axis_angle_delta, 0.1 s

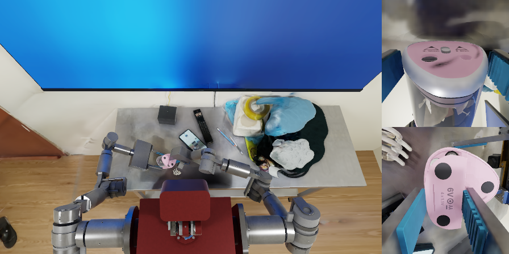R 367 58 96, 17 55 -82, 23 79 57, 32. L 380 136 34, -13 -85 -51, 99 -16 3, 72. Camera -36 -6 1311, 44 -2 -90, -2 -100 1

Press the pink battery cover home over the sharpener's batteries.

right position: -0.1 0.2 -0.2; rotation: 0.47 -0.54 0.70 0.8; gripper: 2.1
left position: -0.2 0.1 -0.2; rotation: 0.85 0.48 -0.23 0.6; gripper: 3.1
